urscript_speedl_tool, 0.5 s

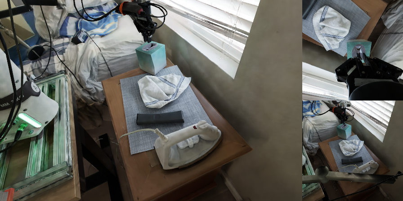R -70 368 742, -1 100 -2, -74 1 67, 20. Camera 542, -10 74 67, 99 14 0

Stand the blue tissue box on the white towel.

speedl(in_tool([0.000, -0.002, 0.061, -0.01, 0.00, 0.00]), a=5)
rq_move(198)
